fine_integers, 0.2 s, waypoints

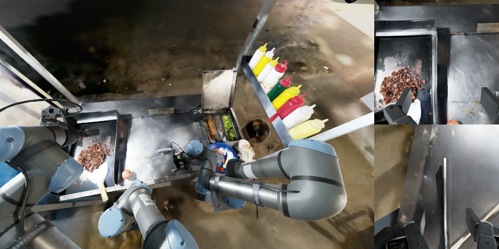R 230 -71 54, -10 18 -98, 97 23 -5, 55. L 374 365 420, 49 1 -87, -1 -100 -1, 88. Camera 67 3 982, 46 -15 -88, -17 -98 8
23012,-7095,5376,-18389,-23067,-1213,5495,37371,36466,41980,-30279,242,-8003,8759

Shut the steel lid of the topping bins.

23341,-6931,5482,-18381,-23072,-1241,5520,37372,36467,41983,-30278,242,-8003,8760
